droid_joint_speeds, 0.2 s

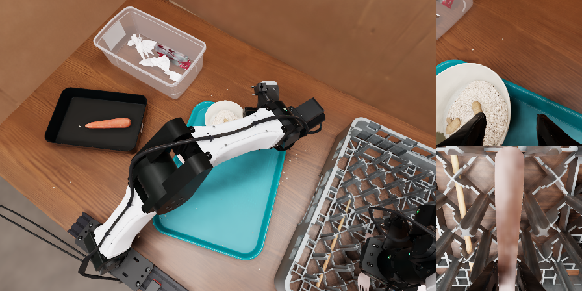R joints 1 98 72 -67 0 -4, 297 -251 112, -2 0 -100, 7 -100 0, 13. L joints -24 132 104 -50 -47 -57, 488 154 99, 44 59 -68, 66 -72 -20, 35. Camera 133 27 773, 31 21 -93, 55 -84 -1

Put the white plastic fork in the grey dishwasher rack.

[0.00, 0.00, 0.00, 0.00, 0.00, 0.00, 0.91, 0.00, 0.00, -0.01, 0.00, -0.03, 0.00, 0.60]
